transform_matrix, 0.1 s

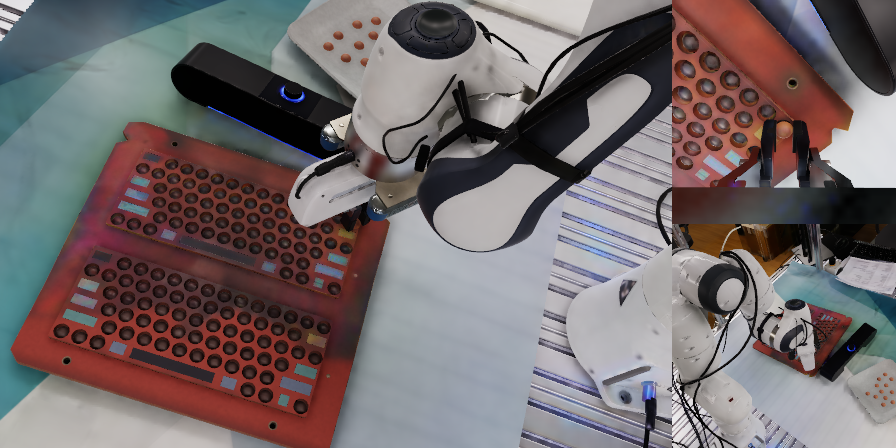R 369 -8 33, 0 0 -100, -66 -75 0, 14. Camera 385 415 733, 1 -50 -87, -93 -31 18
matrix: 0.752 -0.659 -0.005 0.369 -0.659 -0.752 0.003 -0.008 -0.006 0.000 -1.000 0.033; gripper: 0.014

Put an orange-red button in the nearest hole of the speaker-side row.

matrix: 0.753 -0.658 -0.003 0.371 -0.658 -0.753 0.004 -0.008 -0.005 -0.001 -1.000 0.032; gripper: 0.009
